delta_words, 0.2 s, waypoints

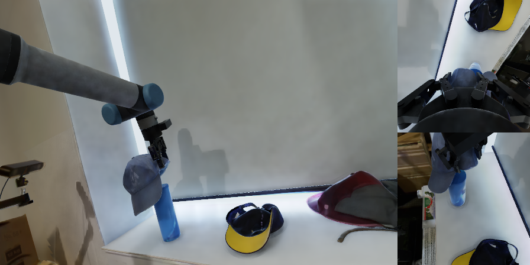R -168 66 846, 7 97 22, -14 23 -96, 65. Camera 364, 0 -2 100, 97 26 0

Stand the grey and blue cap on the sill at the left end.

R left 31 up 26 away 26 tipnear 6 cw 8 tipleft 13 close 39
